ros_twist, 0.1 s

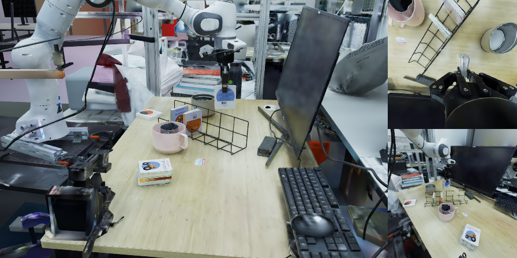R 677 228 177, 1 0 -100, -13 99 -1, 21. Camera 807 -1153 569, -17 91 -38, 98 18 0

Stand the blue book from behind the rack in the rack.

twist: {linear: {x: 0.029, y: -0.204, z: 0.060}, angular: {x: 0.00, y: -0.02, z: -0.93}}
gripper: {position: 0.000}
